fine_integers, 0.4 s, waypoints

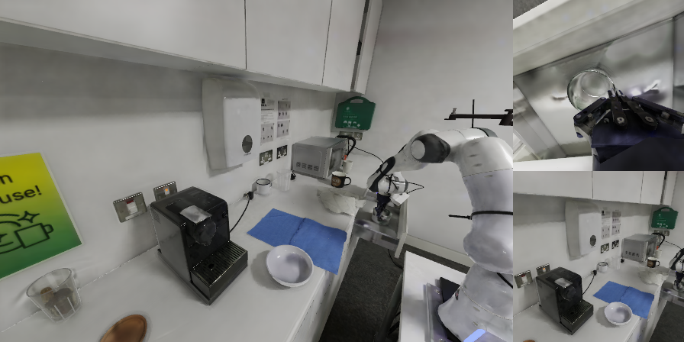R 315 -543 -127, -1 -7 -100, 24 97 -7, 5. Camera 287 705 545, 61 -71 -36, -76 -65 0
31497,-54269,-12730,-3770,-31139,1081,470

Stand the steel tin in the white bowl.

30274,-51810,2143,-3589,-31097,930,0
